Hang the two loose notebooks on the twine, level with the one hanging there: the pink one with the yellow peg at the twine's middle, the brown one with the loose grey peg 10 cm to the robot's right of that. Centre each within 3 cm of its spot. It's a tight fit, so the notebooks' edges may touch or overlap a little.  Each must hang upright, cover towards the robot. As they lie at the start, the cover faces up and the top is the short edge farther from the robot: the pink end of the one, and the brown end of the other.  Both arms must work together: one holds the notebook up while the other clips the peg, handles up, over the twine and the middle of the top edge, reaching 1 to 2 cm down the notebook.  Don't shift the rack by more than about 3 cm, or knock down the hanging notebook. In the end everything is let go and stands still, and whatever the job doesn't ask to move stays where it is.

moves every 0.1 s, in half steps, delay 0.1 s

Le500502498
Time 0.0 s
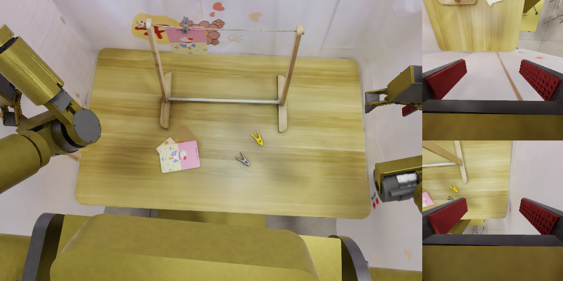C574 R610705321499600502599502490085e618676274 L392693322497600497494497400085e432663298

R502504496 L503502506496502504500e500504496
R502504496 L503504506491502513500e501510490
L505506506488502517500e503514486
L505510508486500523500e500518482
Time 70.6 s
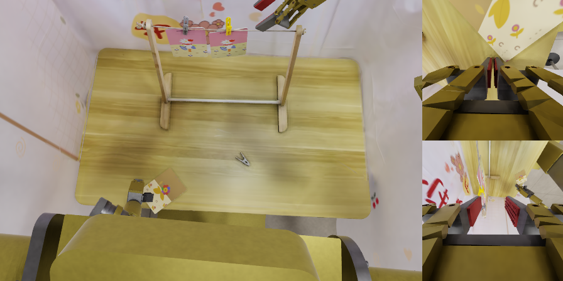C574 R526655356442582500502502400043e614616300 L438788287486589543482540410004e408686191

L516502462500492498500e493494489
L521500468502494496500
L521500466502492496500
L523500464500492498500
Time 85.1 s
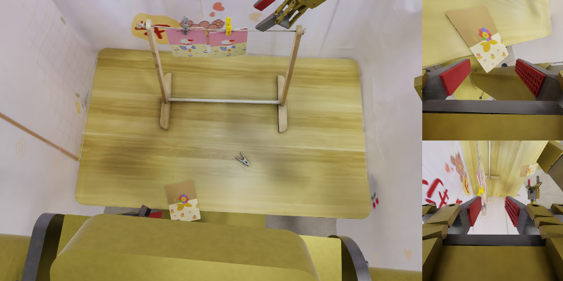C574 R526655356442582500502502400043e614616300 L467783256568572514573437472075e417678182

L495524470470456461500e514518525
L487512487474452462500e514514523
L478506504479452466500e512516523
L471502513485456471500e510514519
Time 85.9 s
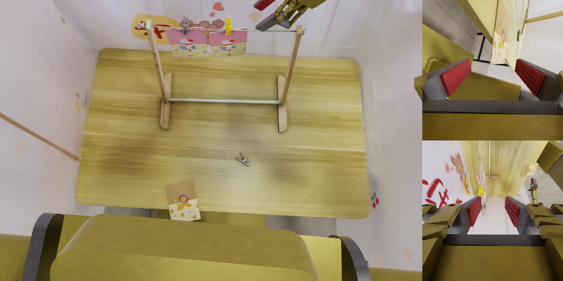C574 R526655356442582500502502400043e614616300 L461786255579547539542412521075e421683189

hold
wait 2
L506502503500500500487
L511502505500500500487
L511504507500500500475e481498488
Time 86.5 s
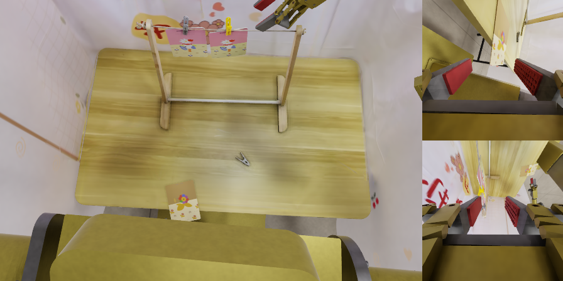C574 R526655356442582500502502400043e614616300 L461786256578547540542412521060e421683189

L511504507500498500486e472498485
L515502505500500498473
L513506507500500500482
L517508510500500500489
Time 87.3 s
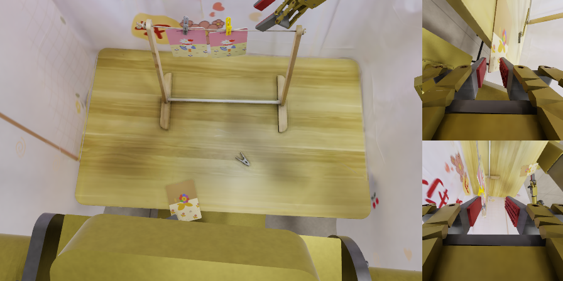C574 R526655356442582500502502400043e614616300 L469790260578547541542412522024e416684189

L511502507
L506498503500500500494e477498488
L504496502500500500494e470496483
L504486498500500500495
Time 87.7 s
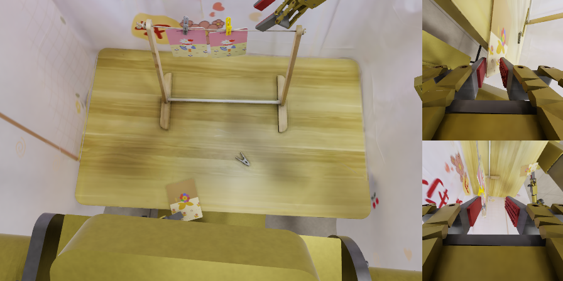C574 R526655356442582500502502400043e614616300 L471790261578547541541412522019e415684188

L498482500
L502476498500500500491
L502474498500500500491e478486476
L502474500500500500494e474486476
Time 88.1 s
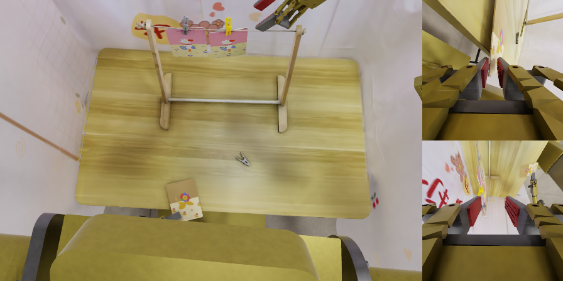C574 R526655356442582500502502400043e614616300 L472785262578547541541412522007e413682185

L508472497
L506476501
L506476501
L504482502500502500493e481492486
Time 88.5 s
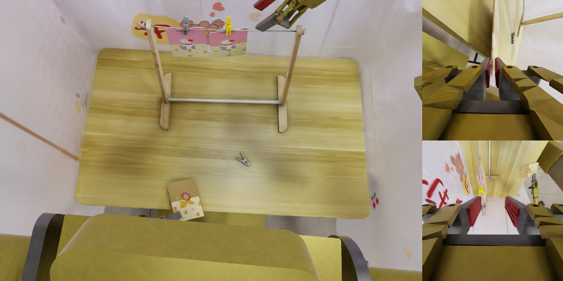C574 R526655356442582500502502400043e614616300 L472780262578547541541412522007e410679181

L504486502500500500493e475494488
L506488499
L506492497
L502496500
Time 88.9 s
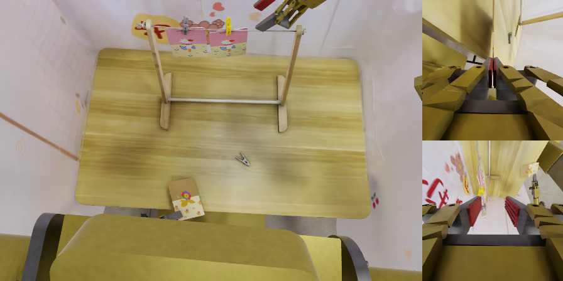C574 R526655356442582500502502400043e614616300 L473777262578547541541412522001e408678179

hold
hold
hold
L505498512506504499499e503506508
L518490542518510500499e517522528
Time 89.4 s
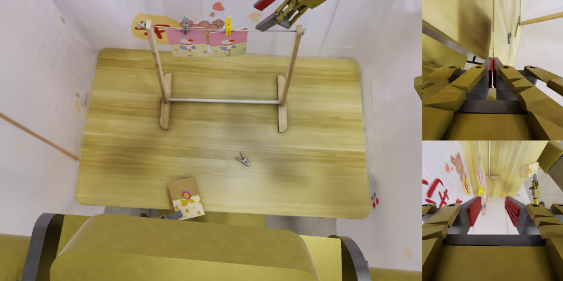C574 R526655356442582500502502400043e614616300 L474776263579546541541411520001e410679181

L538476581532514499499e533538553
L551458614546518498499e546546576
L563438630554520497499e554548595
L569422634558518494499e558542605
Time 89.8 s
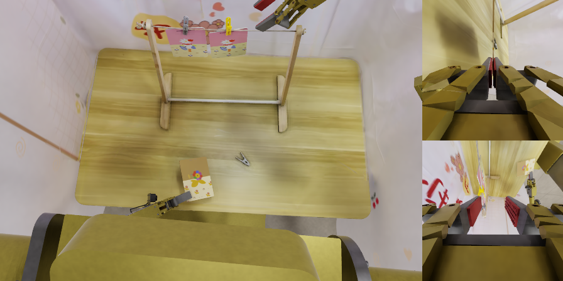C574 R526655356442582500502502400043e614616300 L485768284585532542541410484001e417687195

L570412624558518492499e555532605
L565410606552514493499e548520596
L550420582539510492499e537510575
L531446549523506494499e523504548
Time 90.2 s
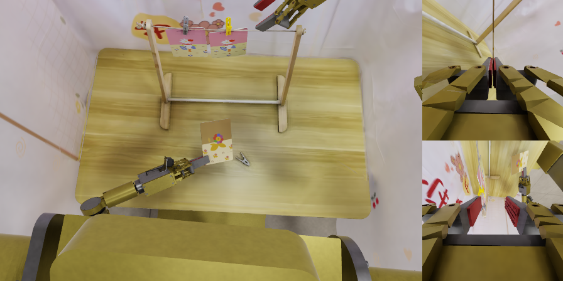C574 R526655356442582500502502400043e614616300 L498750306591511540532422447001e427692212

L512480519508502499499e510500517
L502498504
hold
hold
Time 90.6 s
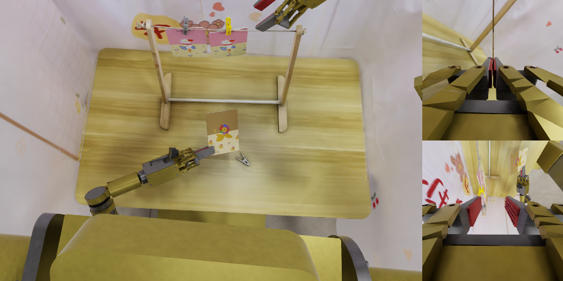C574 R526655356442582500502502400043e614616300 L500748308592509539531423444001e429693219

hold
L503498508504500500499e501502510
L513492531512500499499e503506532
L526484562522502500499e504510562
L537472587532504499499e507510590
L546456602538504498499e511504607
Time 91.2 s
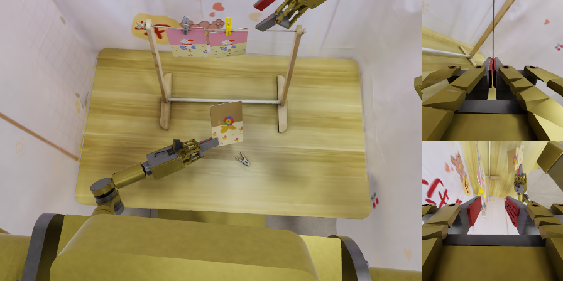C574 R526655356442582500502502400043e614616300 L505745320592502538530434432001e430694230

L555438613542502498499e513494617
L559422611546502500499e512484619
L560414599544504498499e511474617
L557406591542504496499e511466611
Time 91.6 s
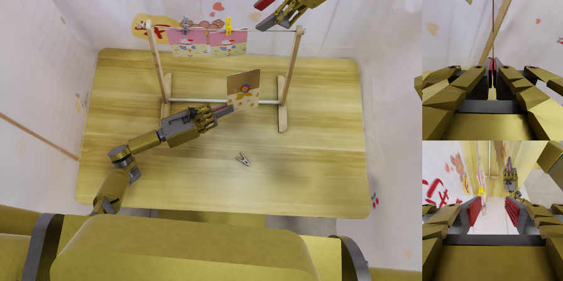C574 R526655356442582500502502400043e614616300 L517731342593489535528460413001e432691253

L549412572534502497499e509466590
L537426551526502497499e508470564
L523454528516502498499e504480540
L507482511e501492514
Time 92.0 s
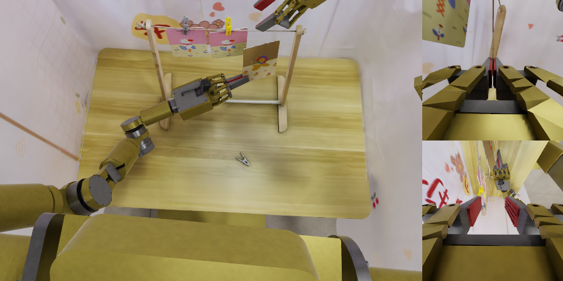C574 R526655356442582500502502400043e614616300 L525716354593481530526478406001e434686268

L502496504
L500500502
hold
hold
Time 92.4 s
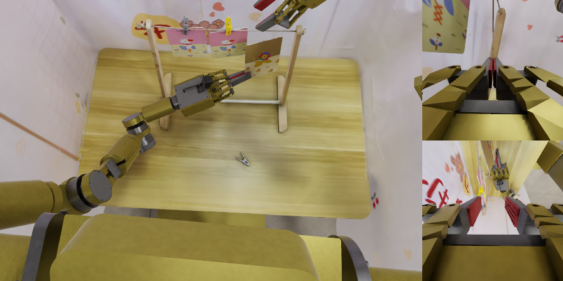C574 R526655356442582500502502400043e612619301 L526716354593481530526478406001e434685270

hold
R498536480491500491500e484516504
R495622432475498472500e455560508
R496692378461496456500e426606503
R498700352461498450500e409628493
R496658358469498455500e412618481
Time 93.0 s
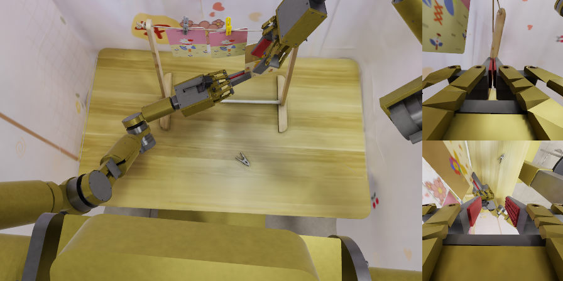C574 R527689334469593479498477403043e602632301 L526716354593481530526478406001e434685270

R497592406481498472500e440574482
R492532463493498491500e475528490
R495506492
hold
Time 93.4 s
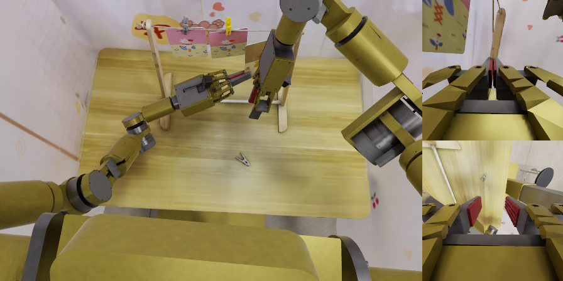C574 R526701322482594471496470405043e592645298 L526716354593481530526478406001e434685270

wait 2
R500510502500502500500e500506498
R501534506500510496500e497520492
R501566508501520492500e494540484
R503596508503526488500e494558477
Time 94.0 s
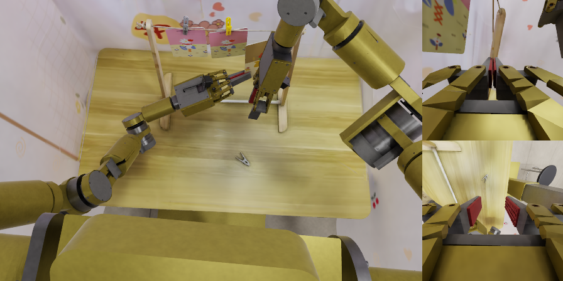C574 R527708324482595474487471405043e592650296 L526716354593481530526478406001e434685270

R504622504503530486500e491572467
R506634497504534483500e488582457
R507646489506536483500e485588445
R506648477506536483500e486588437
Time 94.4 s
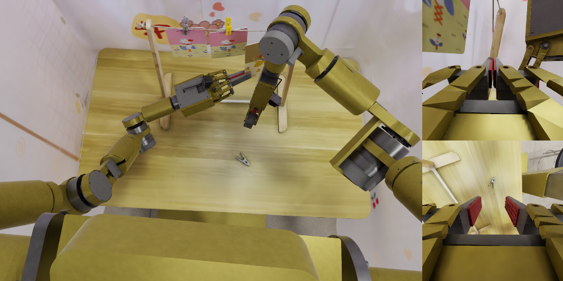C574 R528736325488598482459479412043e589665287 L526716354593481530526478406001e434685270

R507644467508534483500e483584429
R504634463511530485500e483580425
R500620458511528489500e482570423
R494600456511524491500e485560425
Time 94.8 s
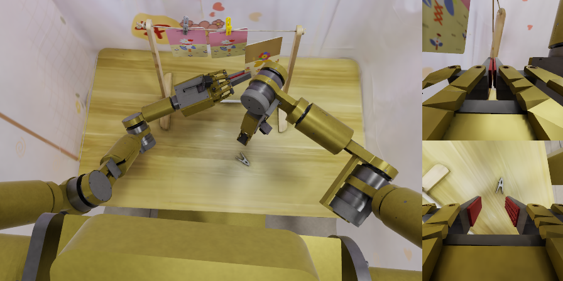C574 R529765319496600493435492424043e586682273 L526716354593481530526478406001e434685270

R494586454509520493500e485550431
R492566461510514495500e488538441
R495544468506510495500e492526457
R496526478502506498500e493514475
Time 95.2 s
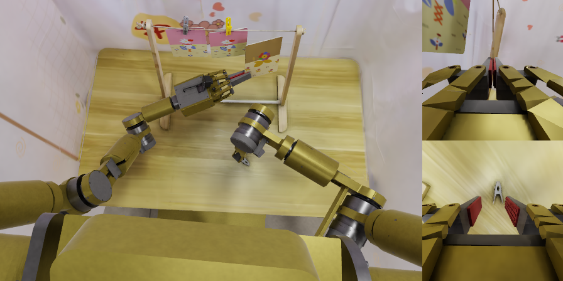C574 R528780312500600500426500432043e583690261 L526716354593481530526478406001e434685270

R497510490e499506488
hold
hold
hold
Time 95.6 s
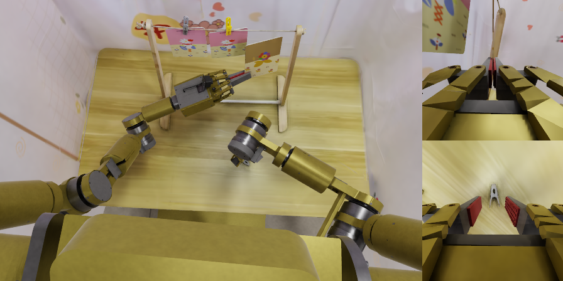C574 R528781311501600500426501433043e583692258 L526716354593481530526478406001e434685270

hold
R504506496500498500494
R505512493500494500494
R507516489500492500484
R507520489500494500489
R505524491500496500494e496510480
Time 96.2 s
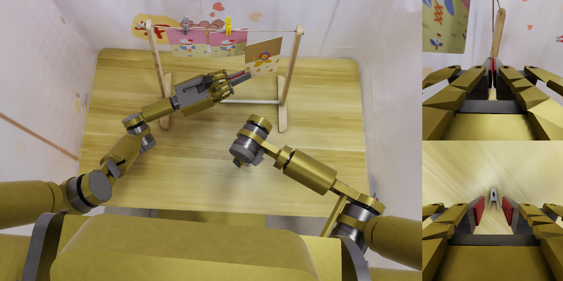C574 R528784309500600500429500430022e584693257 L526716354593481530526478406001e434685270

R503526494e492508481
R500520496
R502514498
R500508500500498500494
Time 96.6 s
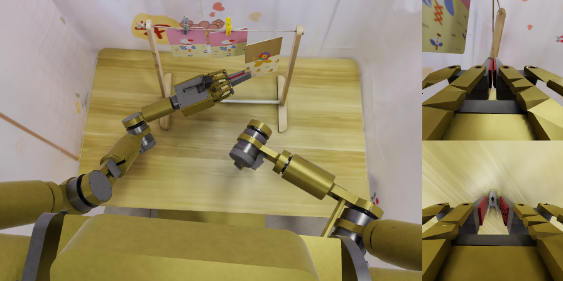C574 R529789308500600501430501429023e583693255 L526716354593481530526478406001e434685270

R500502500500498500494
R500500500500500500495
hold
hold
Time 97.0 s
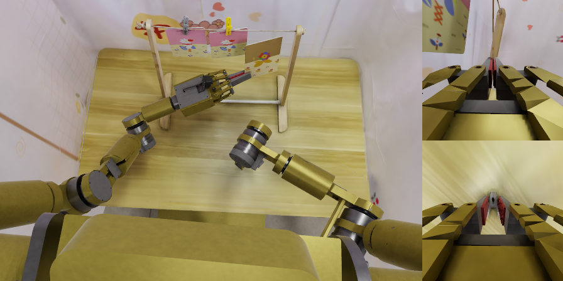C574 R529789308501600501430501428017e583693255 L526716354593481530526478406001e434685270

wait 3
R500494500
R500488500
R502482500500494500500
R504478500500488500500
R504488502500470500500e506502499
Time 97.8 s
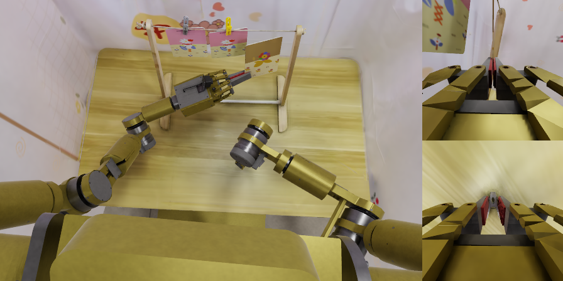C574 R529786308500600500433501426017e584693255 L526716354593481530526478406001e434685270

R504496502500454500500e506500501
R506498499500442500500
R508500501500428500500
R512500503500414500500
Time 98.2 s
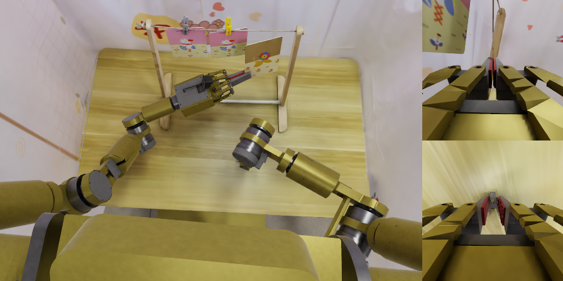C574 R530785308500600500474500403017e587693257 L526716354593481530526478406001e434685270

R514500503500404500500e521496510
R515500505502402500500e517498504
R510500501500402500500
R514500503500400500500
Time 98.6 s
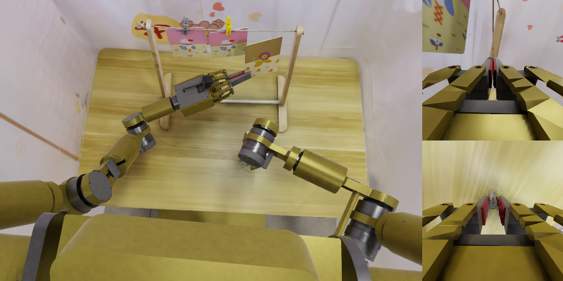C574 R532785308499600501550501413017e593691261 L526716354593481530526478406001e434685270

R517500504502400500500e523492514
R516500502502410498500e512498503
R510500499500418500500
R508500501500432500500
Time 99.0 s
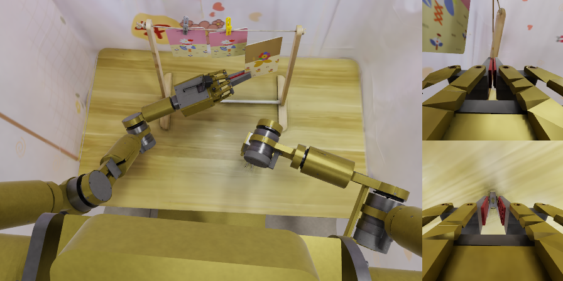C574 R535785308499600501595502469017e597689265 L526716354593481530526478406001e434685270

R506502501500446500500e499504494
R502502500500460500500e495508488
R502502500500472500500
R502512500500486500500
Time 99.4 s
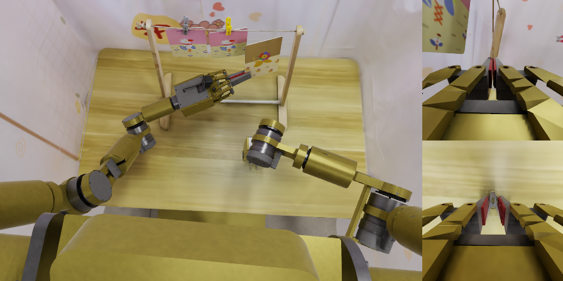C574 R536785308498600501600502502017e597689264 L526716354593481530526478406001e434685270

R504522500e481516474
R502516500e475522466
R496508496
R498504498498498500509
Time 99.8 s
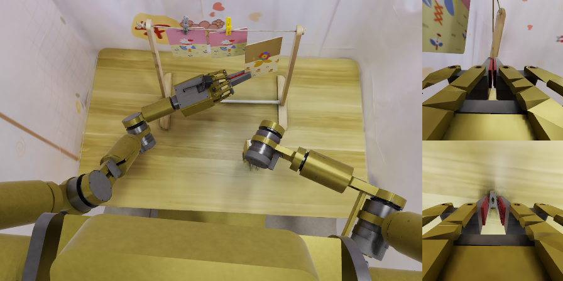C574 R536788309498600501600502503017e595691260 L526716354593481530526478406001e434685270

R500502500500498500509e493504493
R498500500500500500507e495506490
hold
hold
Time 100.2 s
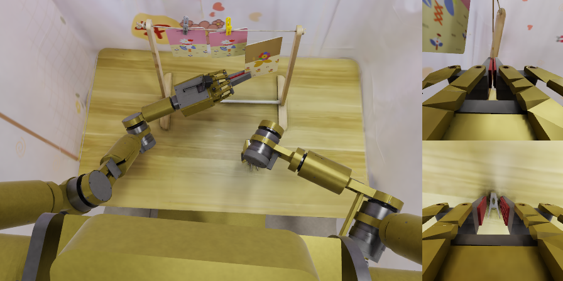C574 R536789309499600501600501504025e594692260 L526716354593481530526478406001e434685270

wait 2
R500500500500500500511
R500500500500500500511
R500500500500500500508
hold
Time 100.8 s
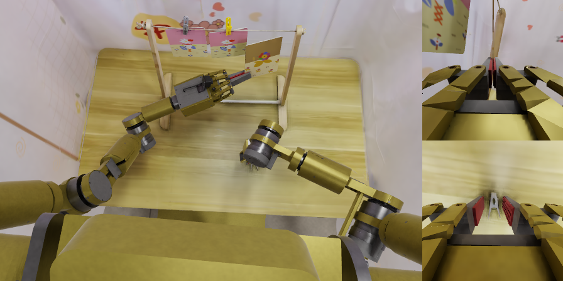C574 R536789309498600501600502504034e594692259 L526716354593481530526478406001e434685270

hold
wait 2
R502500498506500501500
R500498498514500501500
R501500490526500499500e514536420
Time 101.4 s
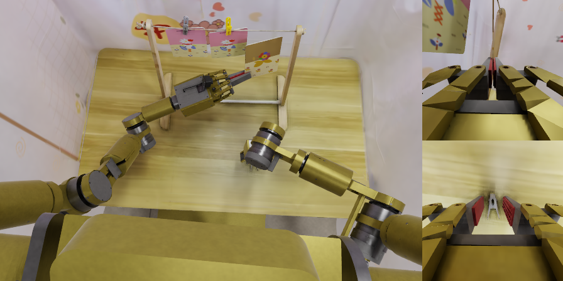C574 R536788309499600506600501504034e597694254 L526716354593481530526478406001e434685270

R501500486538500502500e521546387
R502500476551500503500
R505500473562500502500
R503502466564498502500e528518332
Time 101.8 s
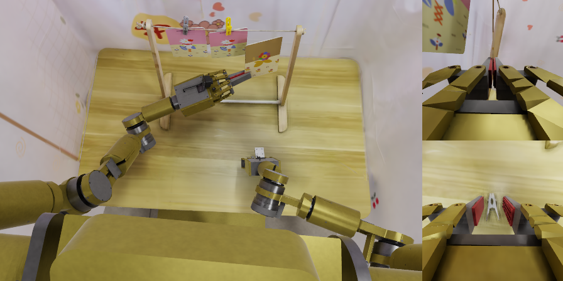C574 R537786308497589546600502503034e602701231 L526716354593481530526478406001e434685270

R502502462562498502500e514504354
R500506460550498501500
R505504471542498498500
R503502486528498499500
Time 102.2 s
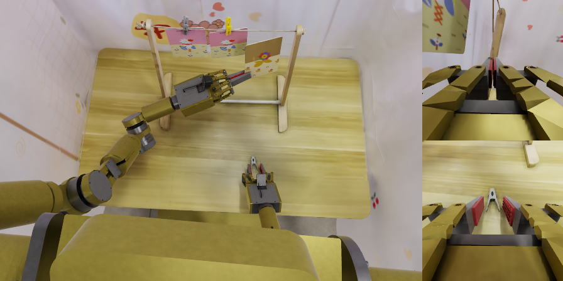C574 R537786303496562578600502504034e605702209 L526716354593481530526478406001e434685270

R499502492516498498500e481498466
R500502496508500499500e481498468
R503504494
hold
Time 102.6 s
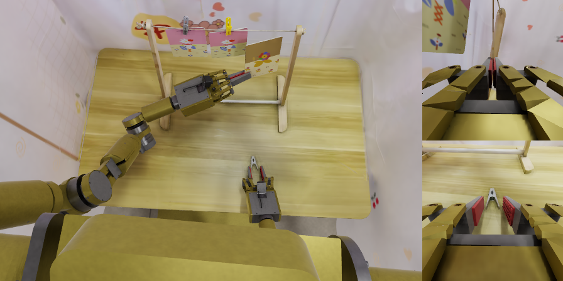C574 R537787301496557582600501505034e603702205 L526716354593481530526478406001e434685270

hold
R499504506500498500500
R497510510500496500500
R499510506
R500510502e483496470
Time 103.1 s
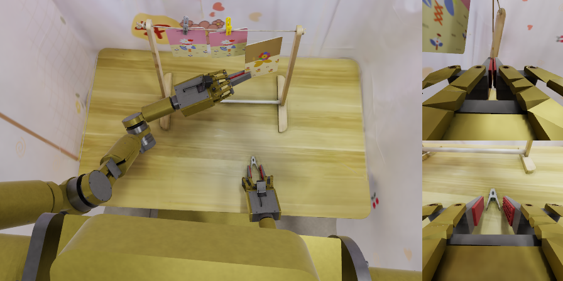C574 R537788302495557582600501506034e603702205 L526716354593481530526478406001e434685270

R500506500500500500491e480494458
R506502497498500500491
R502500498500500500487
R500500500500500500494e484496475
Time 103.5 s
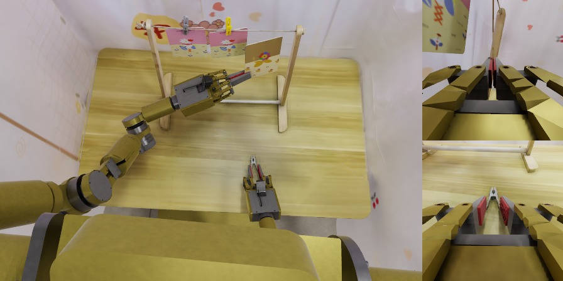C574 R536788302494556582600501507023e600701201 L526716354593481530526478406001e434685270

R500500500500500500486e481494470
R502500496500502500490
R502500498500500500495
hold
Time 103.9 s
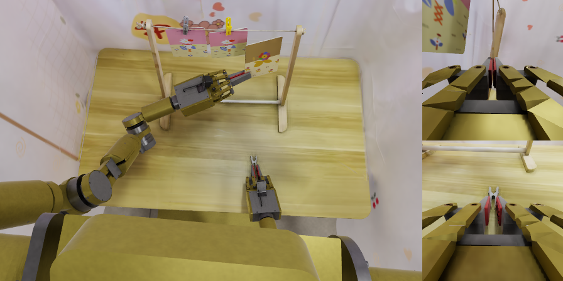C574 R537788302494556582600501507011e599701197 L526716354593481530526478406002e434685270

R500498500e486496479
R498496500e486494477
R502480500
R502464500
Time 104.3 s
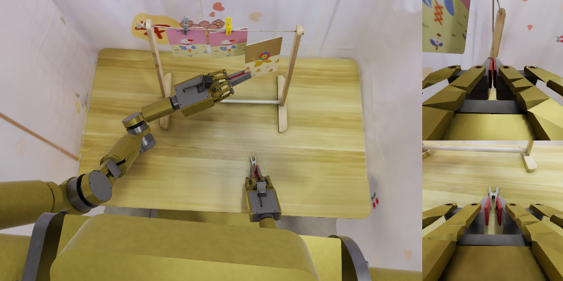C574 R537786303494556582600500507011e598700195 L526716354593481530526478406002e434685270

R500466500
R500476498
R500488500
hold
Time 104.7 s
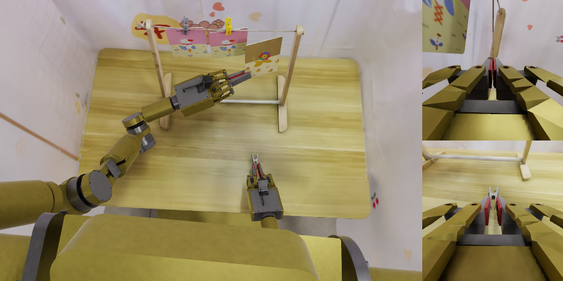C574 R537781303494557582600501506011e598699192 L526716354593481530526478406002e434685270

hold
hold
hold
hold
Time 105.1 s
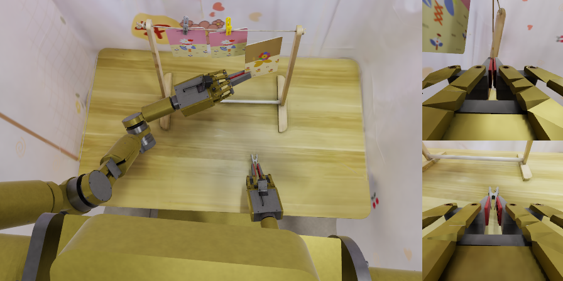C574 R537781302494557582600501507011e598699191 L526716354593481530526478406002e434685270

hold
R502490500
R502480500
R518474518493506507500
R536474535487512511500
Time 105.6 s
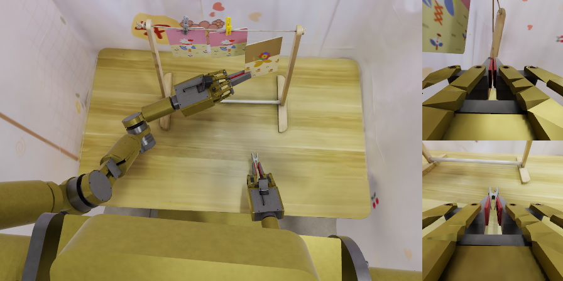C574 R538778303493559581600502506011e598699190 L526716354593481530526478406002e434685270

R556476555484520518500
R573482569478524522500
R573470567474528527500
R571456563473532529500
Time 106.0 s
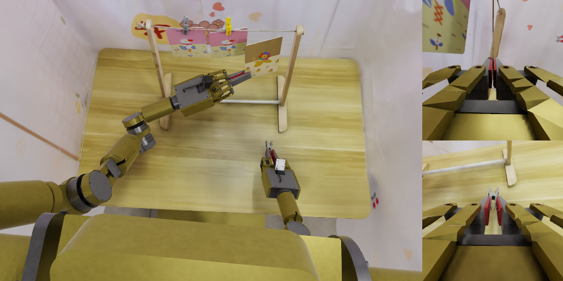C574 R553773316497571570598517487011e597699194 L526716354593481530526478406002e434685270

R560444554471532531500
R551436547471532531500
R538426542471532531500
R530422535469530529500e490506620
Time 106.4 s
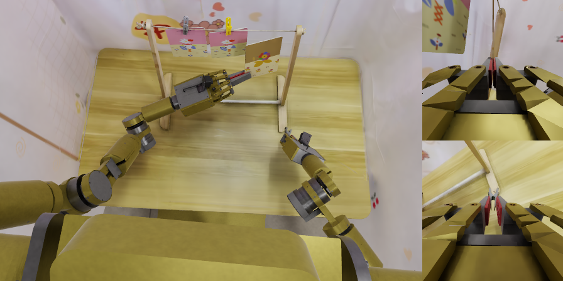C574 R565761325494585552585531458011e595702211 L526716354593481530526478406002e434685270

R515410535471530529500e491498634
R509404535473532529500
R494394537473532529500
R481386532473530529500e482456644
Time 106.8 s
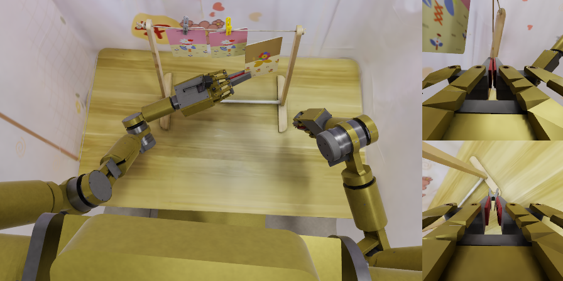C574 R566742330484593532564534432011e590699238 L526716354593481530526478406002e434685270

R471378537476530526500e498444639
R471380533474528525500
R463380534474526527500
R459384530476526524500e490422603
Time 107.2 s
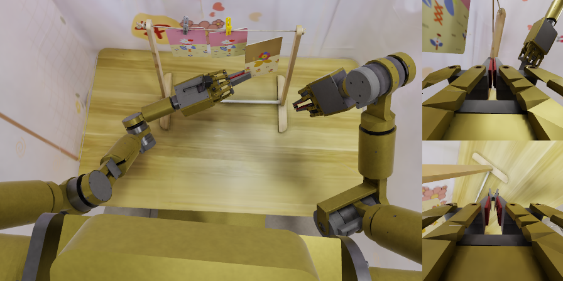C574 R559717335470594517540528413011e585685265 L526716354593481530526478406002e434685270

R455380535478524522500e507418594
R461386534480520520500
R457388534480520520500
R453386537480522520500e502410564
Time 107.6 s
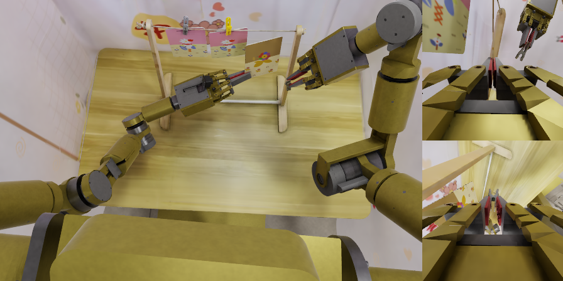C574 R549693342457590507520517404010e582667284 L526716354593481530526478406002e434685270

R455388537482520518500e520414556
R461394536484516518500
R469412531487514513500
R474430525489512511500e525444526
